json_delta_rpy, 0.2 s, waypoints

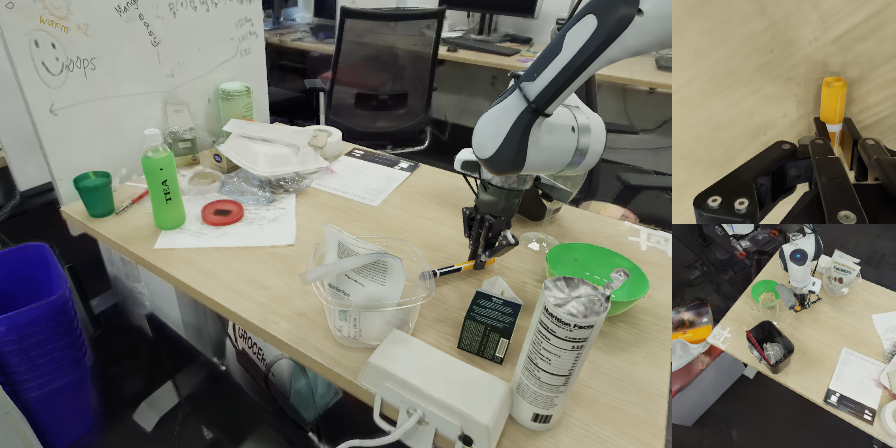R 597 -127 23, 3 10 -99, -95 32 0, 15. Camera 255 512 522, 64 -55 -53, -64 -77 2

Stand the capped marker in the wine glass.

{"arm": {"position": {"x": -5.5, "y": -14.8, "z": 77.3}, "rotation": {"roll": -6.5, "pitch": 2.6, "yaw": -1.6}, "grip": 0.04}}
